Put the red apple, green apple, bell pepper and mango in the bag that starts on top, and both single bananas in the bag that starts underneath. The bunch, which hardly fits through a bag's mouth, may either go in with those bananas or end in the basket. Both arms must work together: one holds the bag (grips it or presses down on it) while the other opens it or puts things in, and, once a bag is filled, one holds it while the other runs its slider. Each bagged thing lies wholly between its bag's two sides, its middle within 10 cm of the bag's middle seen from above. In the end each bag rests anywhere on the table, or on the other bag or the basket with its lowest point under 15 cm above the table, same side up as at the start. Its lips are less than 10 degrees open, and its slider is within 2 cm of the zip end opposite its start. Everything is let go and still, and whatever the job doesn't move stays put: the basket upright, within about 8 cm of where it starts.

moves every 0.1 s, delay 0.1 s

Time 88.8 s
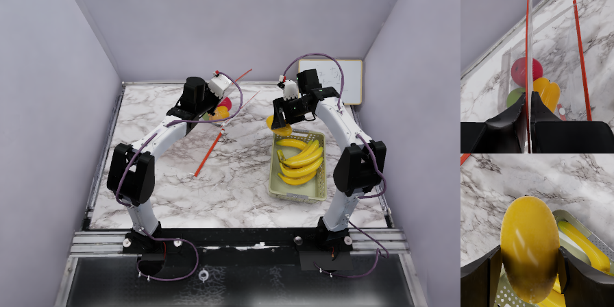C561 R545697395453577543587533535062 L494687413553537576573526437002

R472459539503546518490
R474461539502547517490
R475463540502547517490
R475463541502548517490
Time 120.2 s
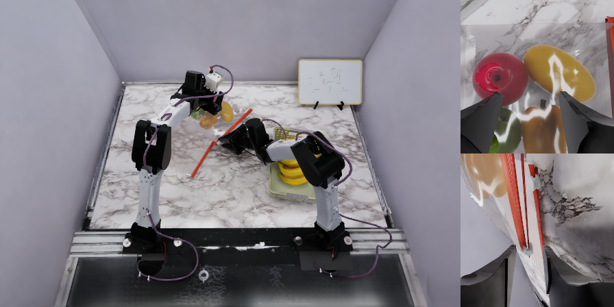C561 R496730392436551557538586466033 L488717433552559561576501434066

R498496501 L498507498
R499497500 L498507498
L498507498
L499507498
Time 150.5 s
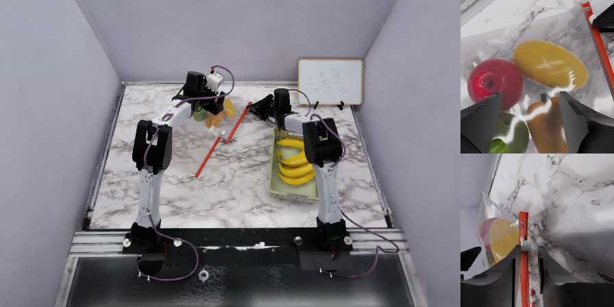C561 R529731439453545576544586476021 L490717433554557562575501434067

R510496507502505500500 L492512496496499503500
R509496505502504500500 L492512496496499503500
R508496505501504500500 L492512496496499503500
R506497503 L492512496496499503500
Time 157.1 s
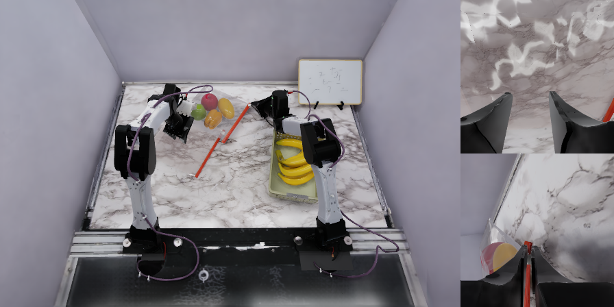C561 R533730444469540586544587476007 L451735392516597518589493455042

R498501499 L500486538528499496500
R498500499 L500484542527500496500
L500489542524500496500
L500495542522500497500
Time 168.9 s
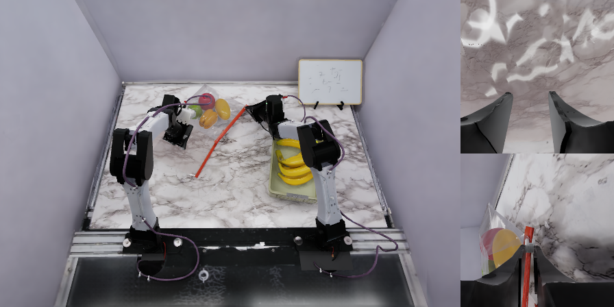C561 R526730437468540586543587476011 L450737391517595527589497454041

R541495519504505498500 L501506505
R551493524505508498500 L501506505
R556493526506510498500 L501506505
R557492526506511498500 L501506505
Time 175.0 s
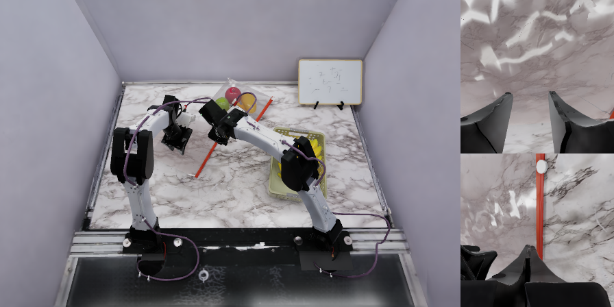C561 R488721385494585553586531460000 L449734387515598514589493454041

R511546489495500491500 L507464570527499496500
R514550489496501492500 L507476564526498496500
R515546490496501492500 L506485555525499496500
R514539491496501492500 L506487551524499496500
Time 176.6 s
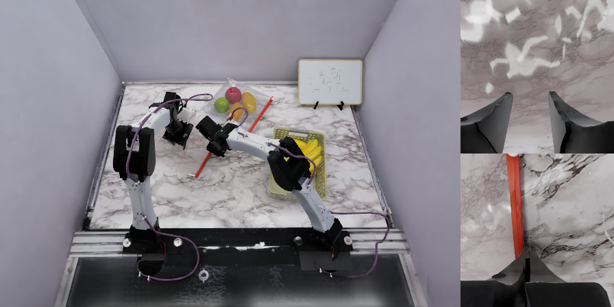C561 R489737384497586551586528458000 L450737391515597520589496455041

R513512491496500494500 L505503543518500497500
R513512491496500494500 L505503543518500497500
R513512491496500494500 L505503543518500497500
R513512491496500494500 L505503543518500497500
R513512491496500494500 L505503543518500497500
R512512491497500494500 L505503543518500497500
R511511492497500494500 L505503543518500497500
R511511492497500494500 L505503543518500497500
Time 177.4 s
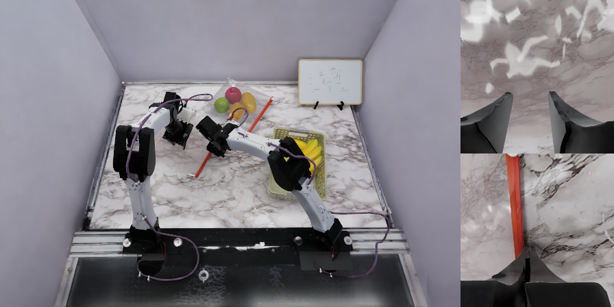C561 R489737384497586551586528458000 L450737391515597520589496455041

R512511492497500494500 L505503543518500497500
R512511492497500494500 L505503543518500497500
R511511492496499494500 L505503543518500497500
R511511493496499494500 L505503543518500497500
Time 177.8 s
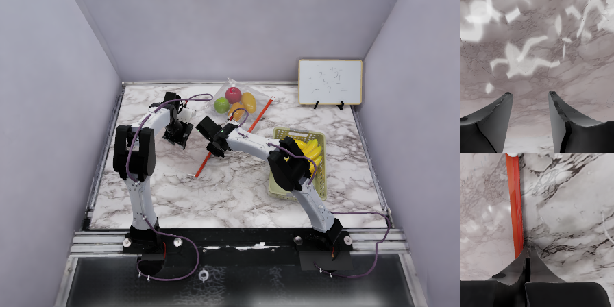C561 R489737384497586552586528458000 L450737391515597520589496455041

R511511492496499494500 L505503543518500497500
R511511492496499494500 L505503543518500497500
R511511492496499494500 L505503543518500497500
R511511492496499494500 L505503543518500497500
R510510492496499494500 L505503543518500497500
R510510492496499494500 L505503543518500497500
R510510492496499494500 L505503543518500497500
R511510493496499494500 L505503543518500497500
R500500500500500500500 L500500500500500500500
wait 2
L501500503
L501500503
L501500503
L501500503
L501500503
L501500503
L501500503
R500499490498500497500 L501506503
R500498480496499494500 L501511503
R499500482496499494500 L501511503
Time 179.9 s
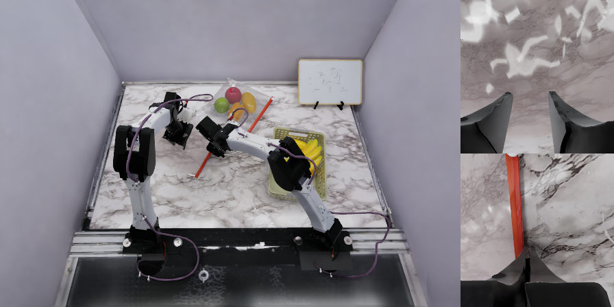C561 R489737384499586552586527457000 L450737391514597520589496454041

R496503484496499496500 L501510504
R489503492497499499500 L501509505
R485503496496500500500 L501509505
R482502497497499501500 L501509505
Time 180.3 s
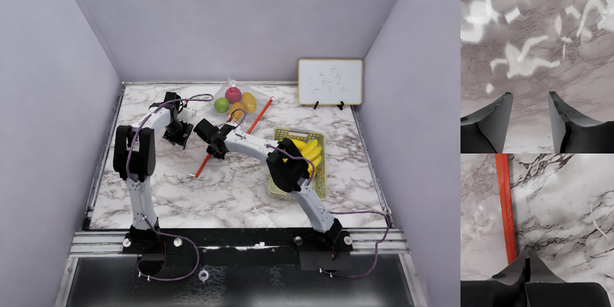C561 R490737382506587550588519457000 L450737391514597520589496454041

R479502498497499503500 L501509505
R479501499499499505500 L501509505
R476498500500499507500 L501509505
R476494500500499508500 L501509506
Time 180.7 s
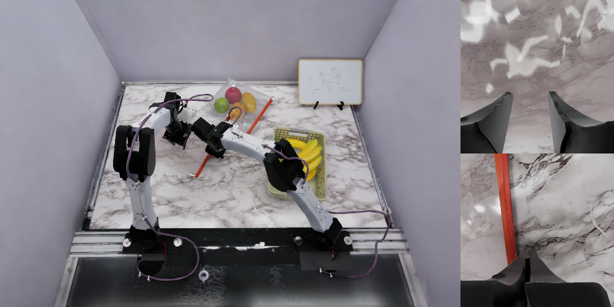C561 R490737382508587548589516456000 L450737391514597520589496454041

R475491500501499510500 L501509505
R473486502502499512500 L501509506
R471483502503498514500 L501509505
R470481503504498515500 L501509506
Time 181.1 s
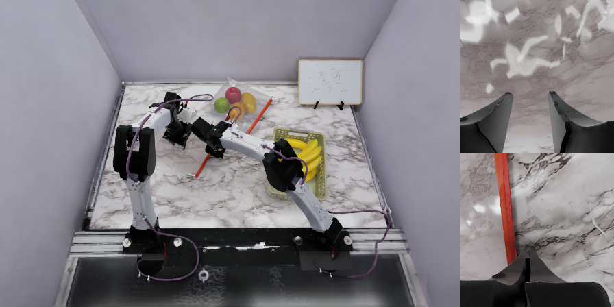C561 R490737382509587548589515456000 L450737391514597520589496454041

R470481503504498515500 L501509506
R470478503504498516500 L501509505
R469475503505499518500 L501509505
R469472503506499520500 L501509506
R468469504506499521500 L501509506
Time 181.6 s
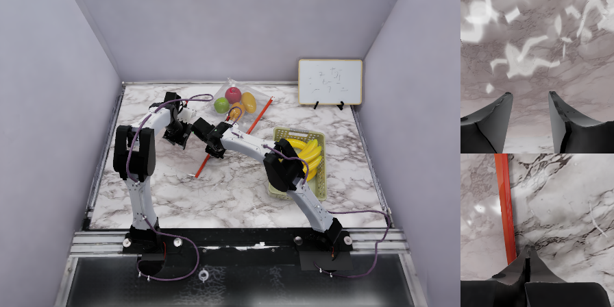C561 R490737382507586550588518456000 L450737391514597520589496454041

R468469504506499520500 L501509506
R468469504505498519500 L501509506
R468469504504498518500 L501509506
R468469504504498518500 L501509506
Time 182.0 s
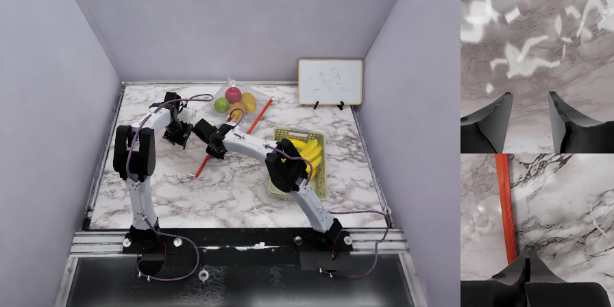C561 R490737382505586551588520457000 L450737391514597520589496454041

R468469504504498517500 L501509506
R468469504504498517500 L501509505
R471470505504498516500 L501509506
R476470507505499513500 L501509506
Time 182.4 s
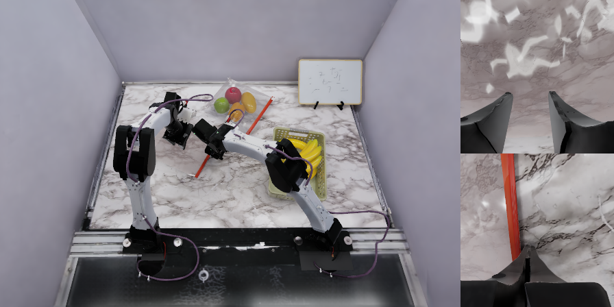C561 R485736380498587550587526458000 L450737391514597520589496454041

R483472509505500510500 L501509506
R490479509505501506500 L501509505
R495489507503501503500 L501509505
R499497505 L501509506
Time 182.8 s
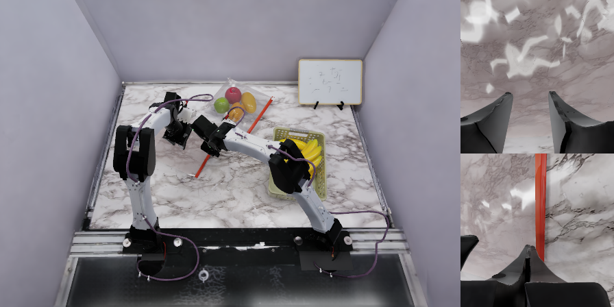C561 R482729382491584553584535459000 L450737391514597520589496454041

R502501502 L501509506
R502502502 L501509506
R503502501 L501509506
R503503501 L501509506
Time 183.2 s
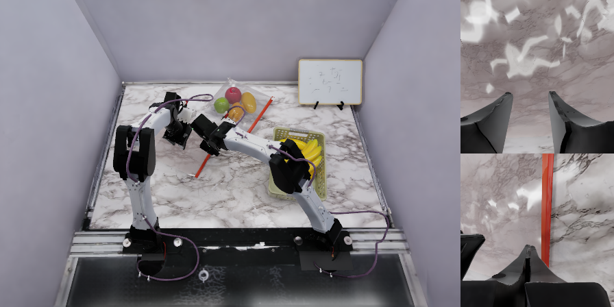C561 R481728383490584554584536459000 L450737391514597520589496454041

R504504500 L501509506
R504504500 L501509506
R504505500 L501509506
R504504500 L501509506
R503504500 L501509506
R517507493497500493500 L501509505
R528509488495500488500 L501509506
R535510484493500485500 L501509506
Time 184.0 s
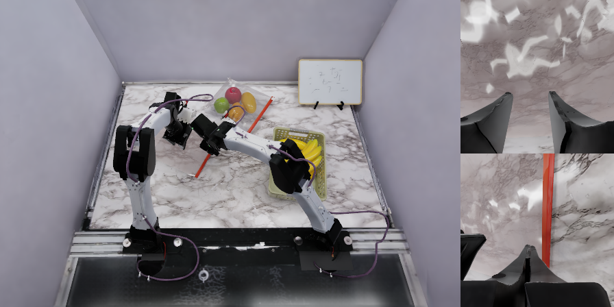C561 R483730381494585552585532458000 L450737391514597520589496454041

R530507485494500487500 L501509506
R521510490497499491500 L501509505
R514513495499499495500 L501509505
R510514497500499497500 L501509506
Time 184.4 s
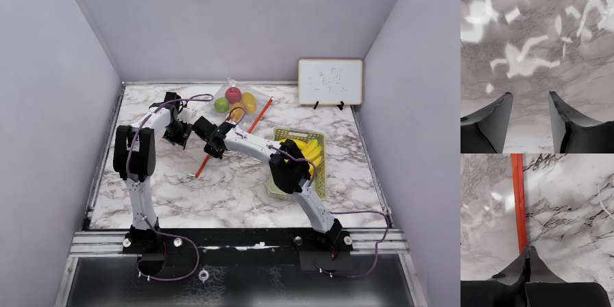C561 R489734378501588548587522457000 L450737391514597520589496454041

R505511500 L501509506
R501507503 L501509506
R501507503 L501509506
R502510502 L501509506
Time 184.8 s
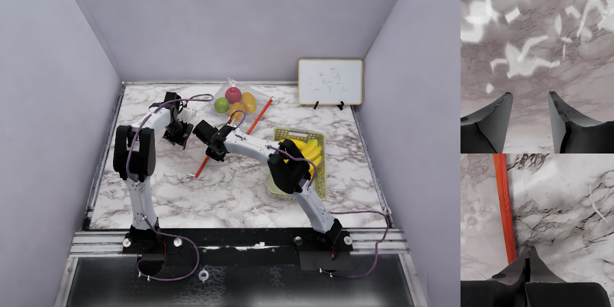C561 R489736378501588548587523457000 L450737391514597520589496454041

R503509501 L501509506
R503509501 L501509506
R504511501500499498500 L501509506
R506512500 L501509506
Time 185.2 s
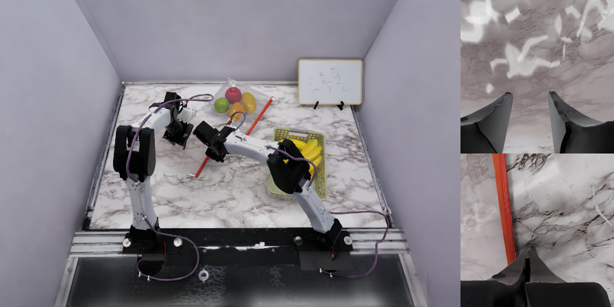C561 R488737378500587549587524457000 L450737391514597520589496454041

R506512499 L501509506
R506512499 L501509506
R506512499 L501509505
R506512499 L501509506
R506512499 L501509506
R506512499 L501509506
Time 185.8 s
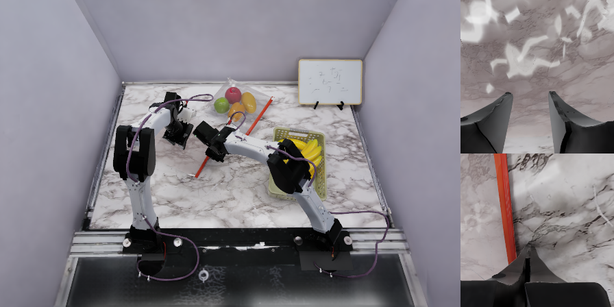C561 R488737378500587549587524458000 L450737391514597520589496454041

R506512499499500497500 L501509506
R506512499498500497500 L501509506
R506512499498500497500 L501509506
R506512499498500497500 L501509506
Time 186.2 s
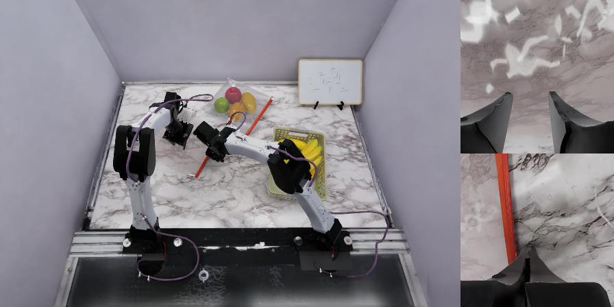C561 R488737378499587550587524458000 L450737391514597520589496454041

R506511499498500497500 L501509506
R506511499498501497500 L501509506
R506511499498501497500 L501509505
R505510501498501497500 L501510506
R503508503497501496500 L501511506
R498507505497501496500 L501511506
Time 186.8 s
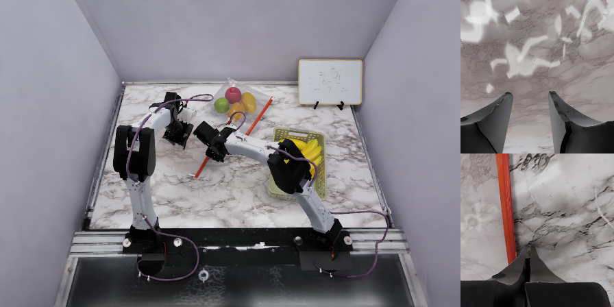C561 R488737379500587549588524458000 L450737391514597520589496454041

R493507508498501497500 L500511506
R492506507498501498500 L501511506
R492506504 L501511506
R500500500500500500500 L500500500500500500500
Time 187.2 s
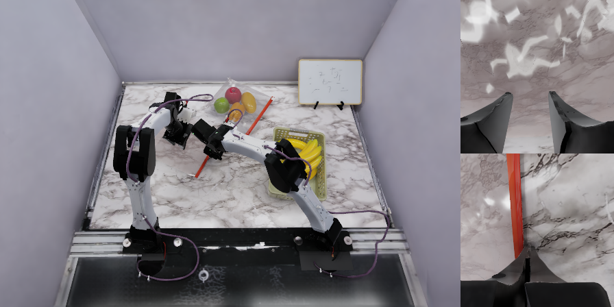C561 R486737381501587550588523458000 L450737391514597520589496454041

hold
R502501497
R502501498 L500502498
R502501497 L500502498
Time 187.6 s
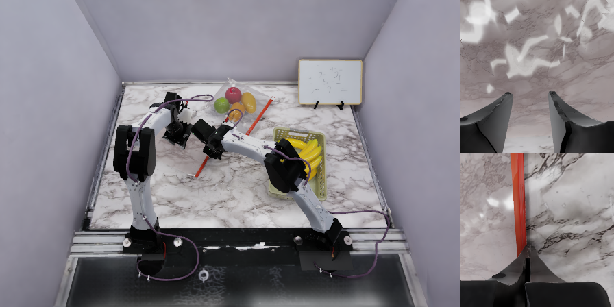C561 R486737381500586550588524458000 L450737391514597520588497453041

R502501497 L500502498
R502501497 L500502498
R502501498 L500502498
R502501498 L500502498
R502501497 L500502498
R502501497 L500502498
R501502496497500498500 L500507498
R499504495496500497500 L500511498
R497504496496500497500 L500511498
R495503497496500498500 L500510500
R493501498 L501509500
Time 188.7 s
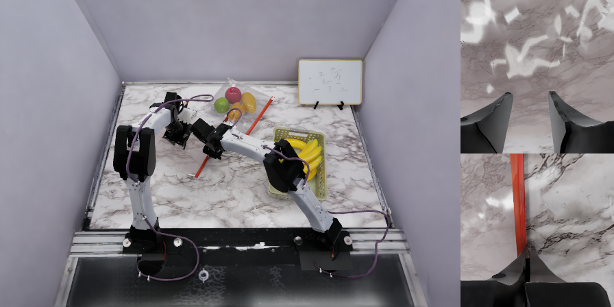C561 R486737382502587549588522458000 L450737391514597520588497453041

R492499499 L501509500
R491495499499500502500 L501509501
R490491499500500504500 L500509500
R488487501502500506500 L500509501
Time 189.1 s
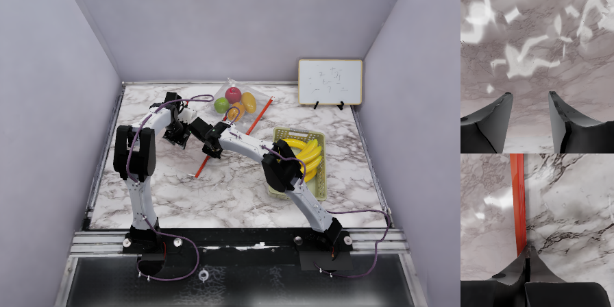C561 R486737382504588548589519458000 L450737391513597520588497453041

R486483501503499508500 L500509500
R485481502503499509500 L500509501
R485481502503499509500 L500509500
R484478502504499510500 L500509501
R484475503504500512500 L500509500
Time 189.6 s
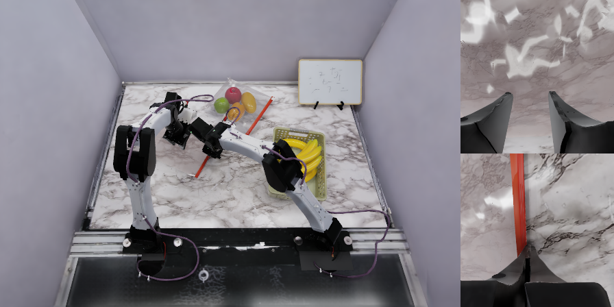C561 R486737382503588548588520458000 L450737391513597520588497453041

R483472503505500514500 L500509501
R483469503505500515500 L500509500
R482469503505500514500 L500509501
R482469503504500513500 L500509501
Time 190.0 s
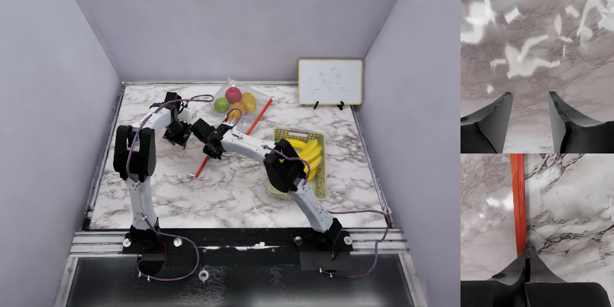C561 R486737382500586551588524458000 L450737391513597520588497453041

R482469503503499512500 L500509501
R483469503503499511500 L500509501
R483469503503499511500 L500509501
R482469503503500511500 L500509500
R483470503503500511500 L500509501
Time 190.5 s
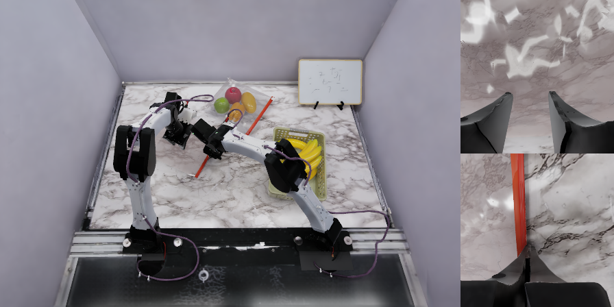C561 R486737382500586550588525458000 L450737391513597520588497453041

R483471503503499511500 L500509501
R484475503503500510500 L500509500
R485483503503500508500 L500509500
R488495503502500505500 L500509501
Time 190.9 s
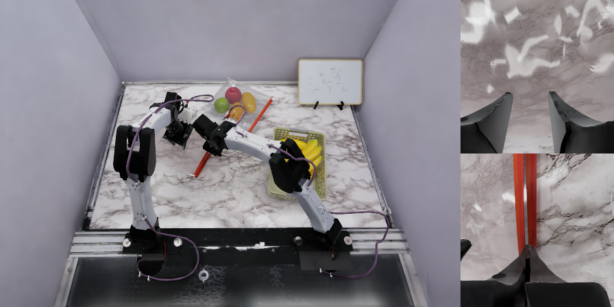C561 R484728383493585553585533459000 L450737391513597520588497453041

R492505502 L500509500
R494509501 L500509501
R495509501 L500509500
R495509501 L500509501
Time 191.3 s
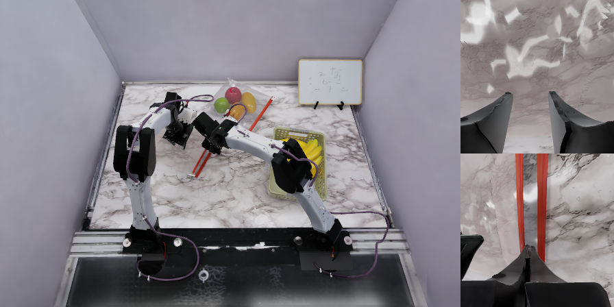C561 R484727383492584553585534459000 L450737391513597520588497453041

R496510501 L500509501
R496510501 L500509500
R496510501 L500509500
R496510501 L500509501
R496510501 L500509501
R496510501 L500509500
R491507505505498508500 L500509501
R486504508511496516500 L500509501
R490506506512497520500 L501509501
R492503505512497521500 L501509500
